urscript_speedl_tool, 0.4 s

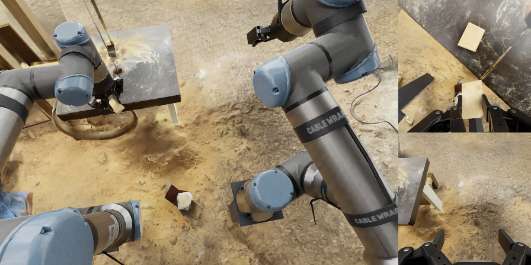R 192 530 510, -10 88 46, 98 1 18, 87. L -301 744 428, 1 100 -4, 60 3 80, 33. Camera 1455, 0 92 40, 100 0 0

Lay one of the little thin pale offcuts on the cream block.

speedl(in_tool([0.000, 0.000, 0.000, 0.00, 0.00, 0.00]), a=5) # right
rq_move(1) # right
speedl(in_tool([-0.202, 0.041, 0.172, -0.03, 0.02, 0.23]), a=5) # left
rq_move(255) # left
